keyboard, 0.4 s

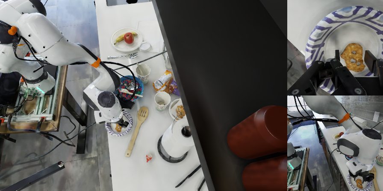R -131 987 327, 3 100 5, 86 0 -50, 48. Camera 1010, 1 89 45, 100 -1 0

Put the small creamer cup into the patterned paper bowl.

> d11 r70 s13 k1 q8 z5
